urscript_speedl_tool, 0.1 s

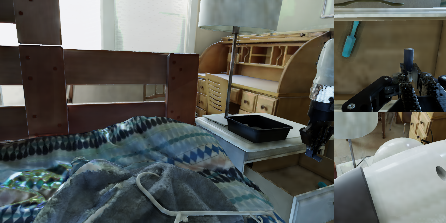R 465 285 657, -1 100 5, -92 1 -39, 14. Camera 359, 1 25 97, 100 -4 0

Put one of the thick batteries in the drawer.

speedl(in_tool([0.006, -0.007, 0.144, -0.04, -0.02, 0.37]), a=5)
rq_move(255)
